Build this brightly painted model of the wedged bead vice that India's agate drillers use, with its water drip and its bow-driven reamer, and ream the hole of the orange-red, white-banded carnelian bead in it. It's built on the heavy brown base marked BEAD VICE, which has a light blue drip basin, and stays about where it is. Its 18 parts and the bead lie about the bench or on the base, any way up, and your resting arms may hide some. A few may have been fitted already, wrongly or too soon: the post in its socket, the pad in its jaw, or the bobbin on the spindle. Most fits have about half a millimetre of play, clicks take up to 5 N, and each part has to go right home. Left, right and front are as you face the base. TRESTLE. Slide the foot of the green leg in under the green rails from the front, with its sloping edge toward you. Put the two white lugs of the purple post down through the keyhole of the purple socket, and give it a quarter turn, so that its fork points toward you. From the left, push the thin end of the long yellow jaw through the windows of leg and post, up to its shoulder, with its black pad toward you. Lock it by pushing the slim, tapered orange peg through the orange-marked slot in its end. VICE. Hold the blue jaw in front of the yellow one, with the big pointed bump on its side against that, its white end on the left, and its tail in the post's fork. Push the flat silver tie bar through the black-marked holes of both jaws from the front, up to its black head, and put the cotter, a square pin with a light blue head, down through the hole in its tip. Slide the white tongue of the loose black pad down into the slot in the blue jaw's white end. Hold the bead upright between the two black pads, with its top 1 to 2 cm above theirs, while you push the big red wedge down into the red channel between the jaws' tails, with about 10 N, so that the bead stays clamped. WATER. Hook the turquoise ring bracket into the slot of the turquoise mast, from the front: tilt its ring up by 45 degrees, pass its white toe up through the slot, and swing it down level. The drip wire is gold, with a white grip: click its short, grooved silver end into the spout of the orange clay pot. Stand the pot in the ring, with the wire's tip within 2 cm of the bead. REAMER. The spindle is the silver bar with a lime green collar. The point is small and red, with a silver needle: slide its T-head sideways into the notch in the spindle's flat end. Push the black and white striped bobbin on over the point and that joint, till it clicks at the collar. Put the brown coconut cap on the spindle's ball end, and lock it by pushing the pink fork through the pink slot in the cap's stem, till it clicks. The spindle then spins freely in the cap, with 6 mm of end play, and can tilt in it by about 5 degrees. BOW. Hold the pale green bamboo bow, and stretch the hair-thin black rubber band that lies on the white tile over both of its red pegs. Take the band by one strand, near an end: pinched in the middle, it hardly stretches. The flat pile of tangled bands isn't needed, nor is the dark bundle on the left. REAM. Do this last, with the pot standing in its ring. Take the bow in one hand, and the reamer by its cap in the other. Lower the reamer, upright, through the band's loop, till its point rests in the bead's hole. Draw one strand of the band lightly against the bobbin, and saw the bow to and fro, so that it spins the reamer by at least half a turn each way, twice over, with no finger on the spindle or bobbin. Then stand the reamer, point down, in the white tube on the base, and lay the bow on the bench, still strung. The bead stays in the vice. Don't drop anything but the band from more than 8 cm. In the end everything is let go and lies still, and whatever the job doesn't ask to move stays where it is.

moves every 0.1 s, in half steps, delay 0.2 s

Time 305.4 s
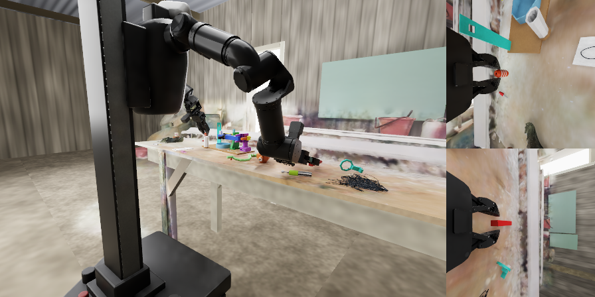C510 R601560499568533565569498428040e522476416 L468546647531586541421499561025e372465599

hold
hold
R500498500500500500467
R500498500500500500467
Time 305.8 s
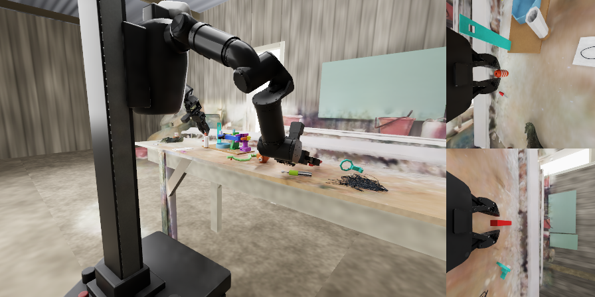C510 R602561500568533565569498428040e522476416 L468546647531586541421499561025e372465599

R500500500500500500475
R500500500500500500490
R500500500500500500490
R500500500500500500490
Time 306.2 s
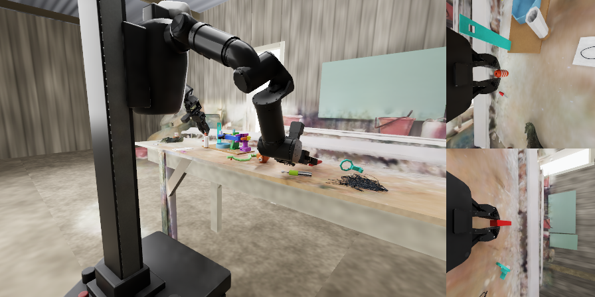C510 R602560500568533565569498428017e522476416 L468546647531586541421499561025e372465599

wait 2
R500488500
R500476500
R502470500
R500482500
R498482500
R498476500
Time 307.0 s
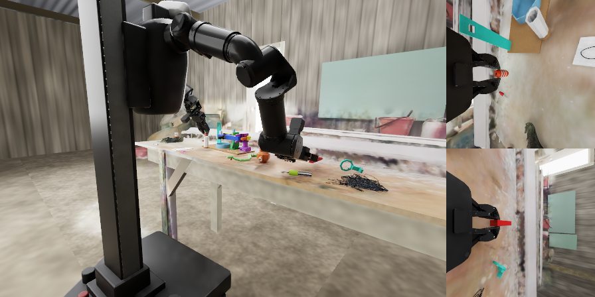C510 R602556500568533565569498428017e524472415 L468546647531586541421499561025e372465599

R500468500
R500482500
R500496500
hold
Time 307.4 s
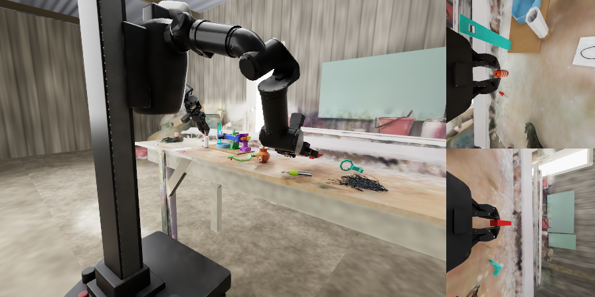C510 R602552500568533565569498428017e526468414 L468546647531586541421499561025e372465599

hold
L512488486e502498502
L542458453498504498490e513494504
L574422415497512496490e523492506
L585402390499518494490e528488509
